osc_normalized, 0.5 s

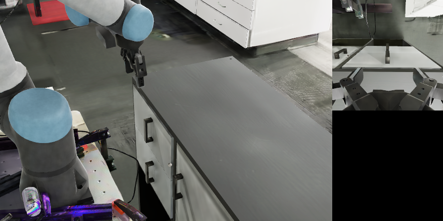R 289 238 453, 7 0 -100, 2 100 0, 85. Camera -57 -726 1023, 35 76 -56, 91 -42 0

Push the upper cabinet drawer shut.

done
